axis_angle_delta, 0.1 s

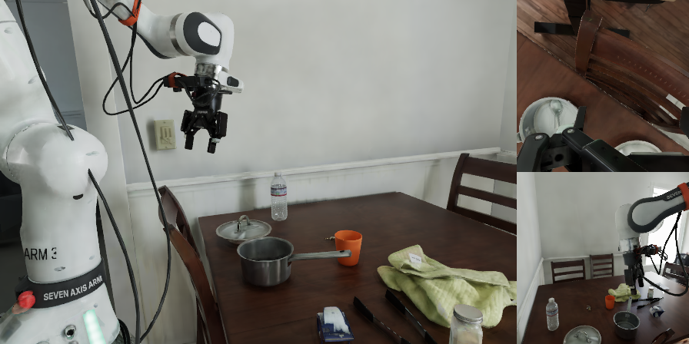R 360 97 353, -28 1 -96, -8 100 4, 88. Camera -135 -625 483, 68 70 -22, 71 -71 -4

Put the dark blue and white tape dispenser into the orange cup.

position: 1.3 -1.3 -1.4; rotation: 0.30 0.12 -0.95 8.0
